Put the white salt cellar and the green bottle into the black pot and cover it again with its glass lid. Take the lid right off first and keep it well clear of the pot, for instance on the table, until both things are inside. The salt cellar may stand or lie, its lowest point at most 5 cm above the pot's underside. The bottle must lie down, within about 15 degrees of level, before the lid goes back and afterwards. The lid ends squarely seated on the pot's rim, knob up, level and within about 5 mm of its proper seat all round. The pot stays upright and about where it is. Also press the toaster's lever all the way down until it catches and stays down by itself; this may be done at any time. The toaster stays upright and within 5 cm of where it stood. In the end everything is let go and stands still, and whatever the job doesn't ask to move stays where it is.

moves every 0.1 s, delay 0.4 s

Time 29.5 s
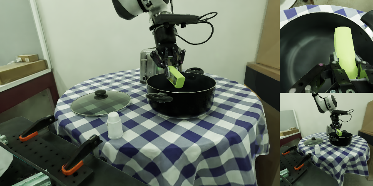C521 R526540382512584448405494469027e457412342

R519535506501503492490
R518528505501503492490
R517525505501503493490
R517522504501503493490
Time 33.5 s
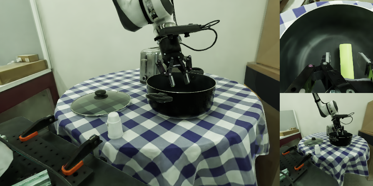C521 R533543384518584448404504473058e459415345

R445507468516534495500
R447509469517535494500
R448508470517535494500
R449506471517535493500
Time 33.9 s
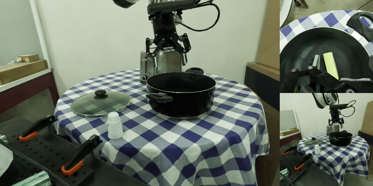C521 R521530376507588454400507497088e449403334

R449505471517535493500
R450504472518535493500
R450504472518536493500
R451503472518536493500
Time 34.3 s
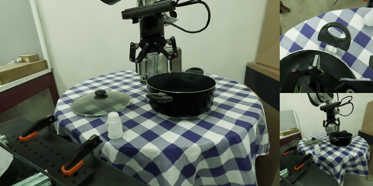C521 R507533366499594465405510529088e441396323

R453502473517535493500
R455501474517534494500
R465499480514528495500
R474497486512522495500
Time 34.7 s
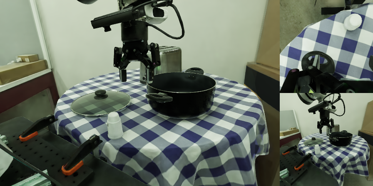C521 R493536357497598480420509559088e431392312

R487496494508515496500
R496495500506510498500
R502496503504507499500
R505496504503506499500
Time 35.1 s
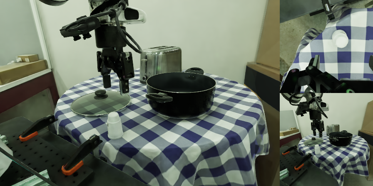C521 R480538349498600493440504580088e419390301

R506498505503505500500
R506498504503505500500
R505499504502504500500e500500505
R504499503e500500505
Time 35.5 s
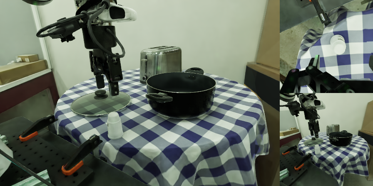C521 R476538347500600497445502584088e414390295

R503499502
R502500502
R502500501
R502500501
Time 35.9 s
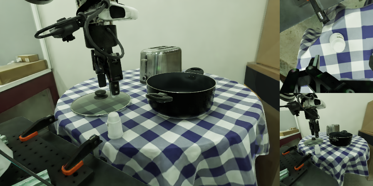C521 R477537348500600500449500586088e413390295

hold
hold
hold
hold
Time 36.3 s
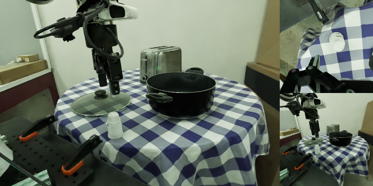C521 R478537348500600500450500587088e413390296

hold
hold
hold
hold
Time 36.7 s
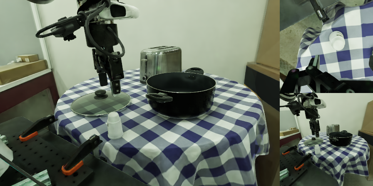C521 R478537348501600500450500586088e413390296

hold
hold
hold
R499511499
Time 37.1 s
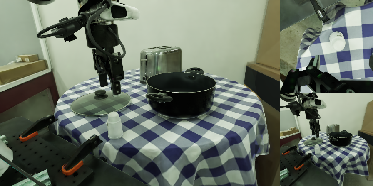C521 R478537348500600500449500586088e414390297

R499523499
R499537499
R499549498
R497556497
R497559496
R497553497
R499547500
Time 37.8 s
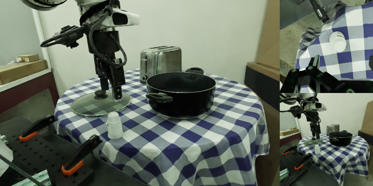C521 R478542348500600500449500586088e420390301

R501532502
R501519504
R501508506501501499460
R500502506501501499460
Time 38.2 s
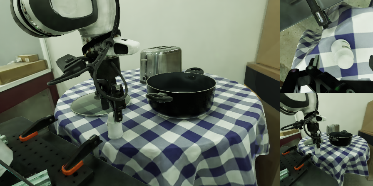C521 R477556346500600500448500585088e437393314

R499499505501501499460
R498498504501501499460
R498498503501501499460
R498498502501501499460
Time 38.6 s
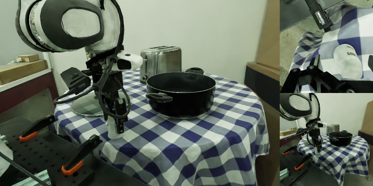C521 R478563346499600499448500586086e446397322

R498499501501501499460
R498499500500501500461
R497500499500501500461
R497500499500500500461
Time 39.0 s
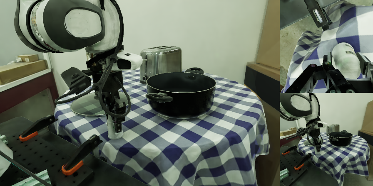C521 R478563347500600499448500586044e446397322

R498500499
hold
hold
hold
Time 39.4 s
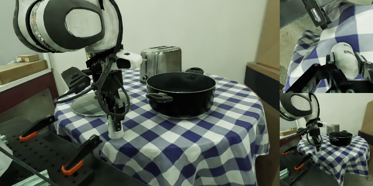C521 R478563347500600500449500586039e446397322

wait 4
R500481500
R500463500
R500438499
R500416496
R504404501
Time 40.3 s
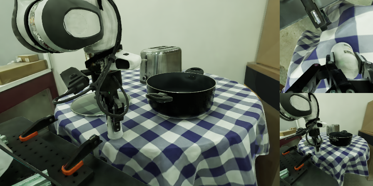C521 R478563347500600500449500586039e444397321

R508400505e390496419
R524418518e435500455
R540437531
R556464540500498502490
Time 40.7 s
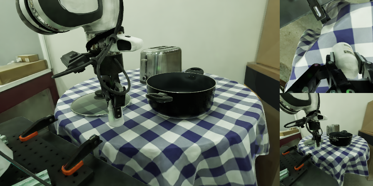C521 R480550349500600498450501587039e432392311

R566485547499498504490
R572500552498498506490
R575509555497498507490
R577513558497497507490
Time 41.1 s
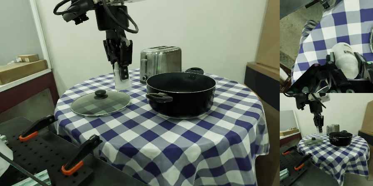C521 R488526354504600501450501587039e412391295

R577513560497497507490
R576514561498497507490
R576514562498498506490
R567529558499498506490
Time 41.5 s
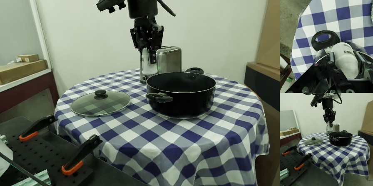C521 R507522366506600502450501587039e425391306

R558543553500497506490
R538559540500497506490
R523568529500498506490
R512570521501498505490
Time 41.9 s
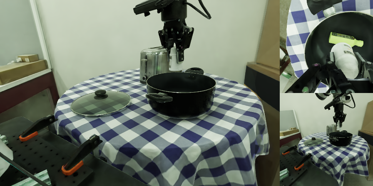C521 R530524380505600500450503586039e444397322

R507569518503498504490
R504558516504498504490
R503549515504499503490
R503533515504499503490
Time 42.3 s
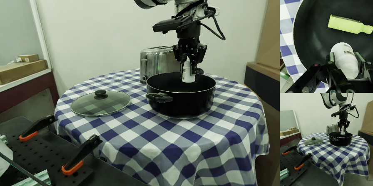C521 R541540388503600497449504586039e458408334

R503521515504499503490
R502514515504499503490
R502510514504499503490
R501508514504499502490
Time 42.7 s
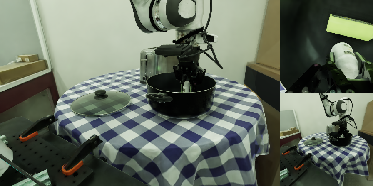C521 R541557389502600496449504586039e465416340

R501506513504499502490
R500504513504499503490
R500503513504499503490
R499503512504499503522
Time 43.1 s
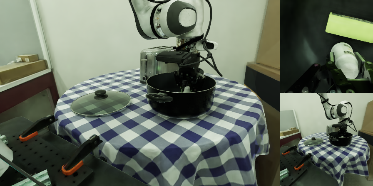C521 R542561389502600496449504586039e467419341

R499503512504499503522
R499503510503499502522
R500502506502499502516
R500501503501499501507
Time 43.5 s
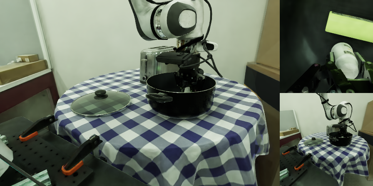C521 R542562389502600496449504586039e468420342

hold
hold
R499499499
R498499499
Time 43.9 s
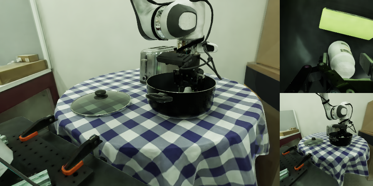C521 R542563392500600500448500585061e469421342

R498499499
R498499499
R499499499
R499499499
R499499499
R499499499
R499499499
R499499499
R499499499
R499499499
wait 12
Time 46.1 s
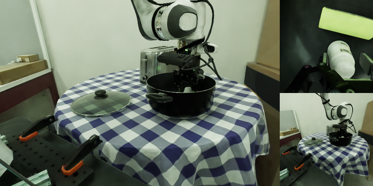C521 R542563393500600500447500585061e469421341

hold
R500484499
R500467499
R497444499
R494428499
R477425501500501500527
R460430502499501500527
R439451504499501500525
R425470505499501499515
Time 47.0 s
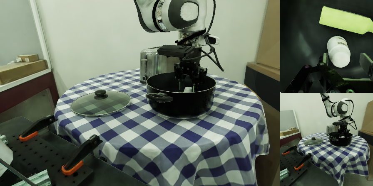C521 R543554393500600500447500585061e466417339

R417487505499501499507
R415496504
R417499506500502497500
R420499507501502496500
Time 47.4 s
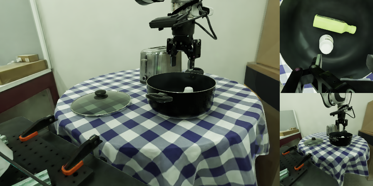C521 R533534397499600501447499585085e455406334

R421498509501502496500
R422497509502501496500
R424496510502501495500
R425497511503502495500
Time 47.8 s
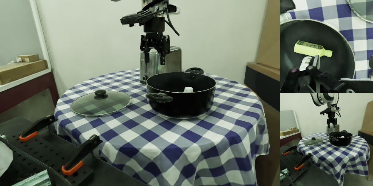C521 R508532400496600498447499585088e443399330

R425499511503502495500
R425502512503502496500
R441512509503501496500
R457521508503501496500
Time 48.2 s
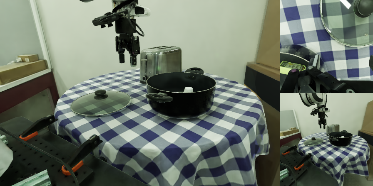C521 R486532403496600497446500584088e435395326

R479520505503502497500
R494515504503502497500
R502510505503502498500
R504507507503501498500
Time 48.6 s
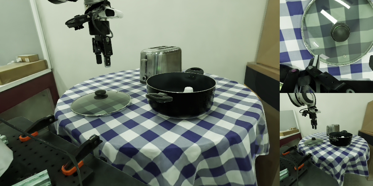C521 R460532406497600497446501584088e427393323

R504506507503501498500
R504506507502501498500
R504506505
R502505504
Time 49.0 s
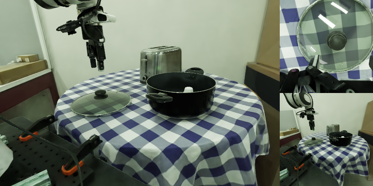C521 R456535406498600498447501585088e427393324

R501502503
R500500502
R500498502
R500498501
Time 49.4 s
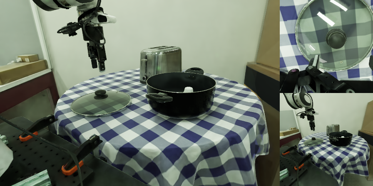C521 R457536407499600499447500585088e427393325

R501498501
R501498501
R501498501
hold
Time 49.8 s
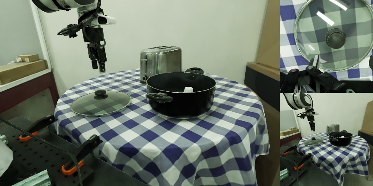C521 R457537407500600499448500585088e428394325

hold
hold
hold
hold
R497514494
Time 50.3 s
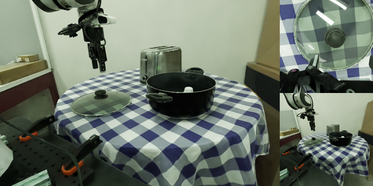C521 R457537408500600500448500585088e428394325

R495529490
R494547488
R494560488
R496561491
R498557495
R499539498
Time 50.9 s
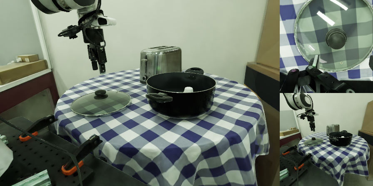C521 R457540407500600499447501585088e429395327

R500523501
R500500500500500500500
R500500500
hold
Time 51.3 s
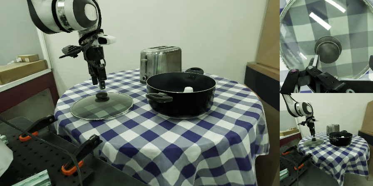C521 R455555403500600498447501585088e435399336

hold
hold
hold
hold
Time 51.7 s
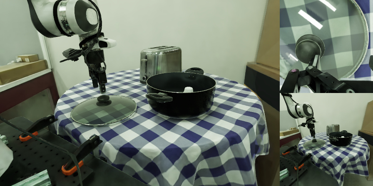C521 R455556403500600499447501585088e436400338

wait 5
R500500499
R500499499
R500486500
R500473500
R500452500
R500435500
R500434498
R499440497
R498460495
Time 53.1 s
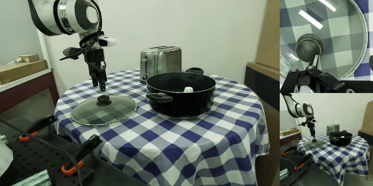C521 R456554404499600498448502585088e435399336

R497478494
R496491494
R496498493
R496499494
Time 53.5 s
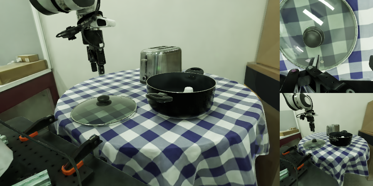C521 R456538405500600498448502586088e428394326

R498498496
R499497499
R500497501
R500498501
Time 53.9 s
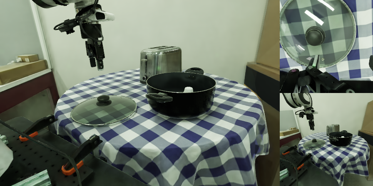C521 R456534404500600498448502585088e426392322

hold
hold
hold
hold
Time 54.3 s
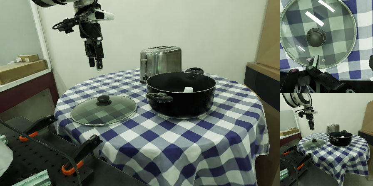C521 R456534403499600498447501585088e425392321

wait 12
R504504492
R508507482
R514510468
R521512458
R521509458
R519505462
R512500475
